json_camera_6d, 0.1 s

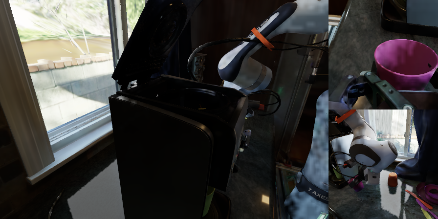R 202 153 585, -27 90 -35, -93 -15 34, 72. Camera 446, 0 -92 -39
{"arm": {"position": [0.202, 0.153, 0.585], "rotation": [-0.249, -0.416, -0.875, -0.930, -0.150, 0.336], "gripper": 0.072}}

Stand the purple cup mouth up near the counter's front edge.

{"arm": {"position": [0.203, 0.153, 0.572], "rotation": [-0.176, -0.638, -0.750, -0.926, -0.150, 0.345], "gripper": 0.032}}
